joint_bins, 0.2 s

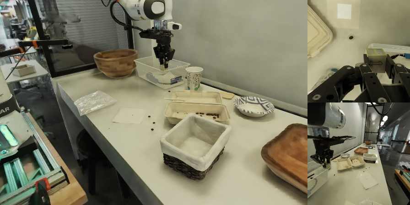R joints 6 39 -6 -88 3 128 1, 706 10 143, 0 0 -100, 4 100 0, 30. Camera 31 -670 413, 58 67 -45, 74 -67 -5

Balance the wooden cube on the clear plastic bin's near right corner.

128 128 128 128 128 128 128 0
